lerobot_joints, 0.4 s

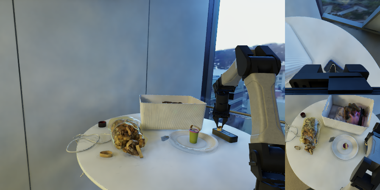R joints -51 117 87 -32 12 21, 276 -370 54, 14 -48 -87, -97 -26 -1, 18. Camera -42 478 336, 74 -66 -16, -66 -75 3
{"j1.pos": -51.0, "j2.pos": 117.2, "j3.pos": 87.5, "j4.pos": -32.3, "j5.pos": 11.5, "j6.pos": 21.0, "grip.pos": 24}

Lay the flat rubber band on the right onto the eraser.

{"j1.pos": -51.5, "j2.pos": 117.4, "j3.pos": 87.5, "j4.pos": -32.3, "j5.pos": 11.6, "j6.pos": 21.0, "grip.pos": 8}
